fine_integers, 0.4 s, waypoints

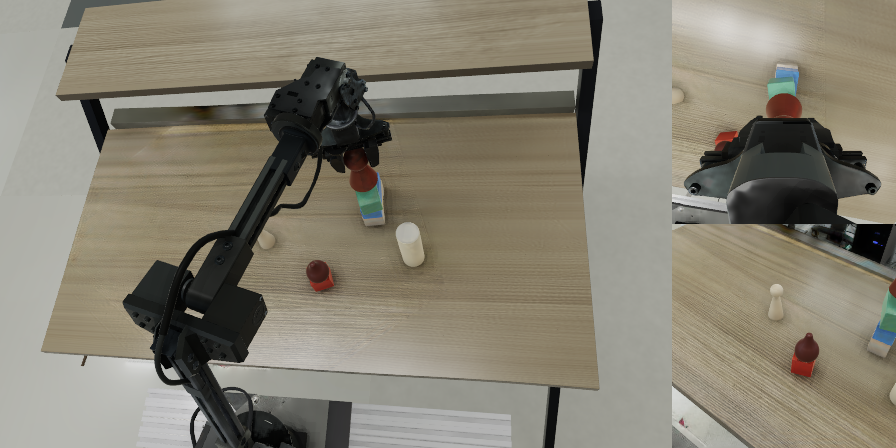R 352 -109 162, 0 0 -100, 22 -97 0, 31. Camera -2 -249 766, 39 23 -89, 9 -97 -21
35221,-10886,16222,31204,3521,15,3080

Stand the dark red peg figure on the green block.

35260,-10916,14855,31255,3522,-206,2020
